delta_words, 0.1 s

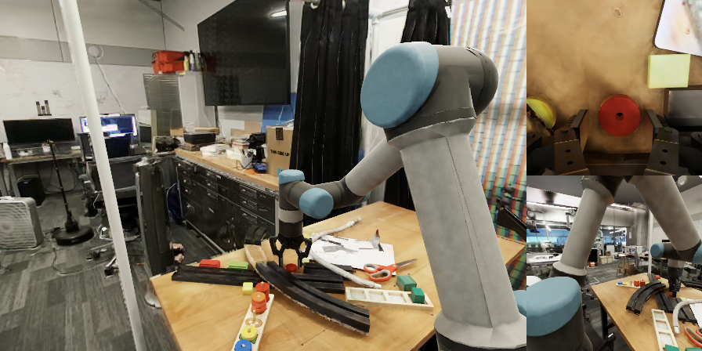R 78 497 786, 0 100 0, 98 0 -18, 46. Camera 524, -1 25 97, 100 2 0

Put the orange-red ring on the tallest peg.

R down 3 away 1 tipaway 0 open 1
